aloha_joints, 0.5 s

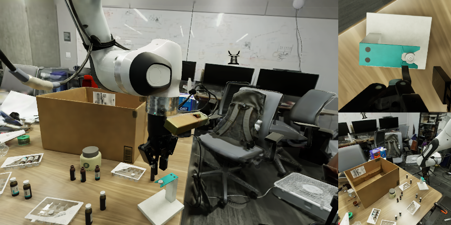R joints -2 14 -21 -138 5 150 -88, 448 -209 157, -2 -4 -100, -87 50 0, 26. Camera 27 -302 449, 95 17 -27, 20 -97 9
[-0.037, 0.241, -0.375, -2.409, 0.084, 2.626, -1.534, 0.32]

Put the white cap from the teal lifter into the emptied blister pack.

[-0.099, 0.276, -0.336, -2.394, 0.192, 2.651, -1.631, 0.32]
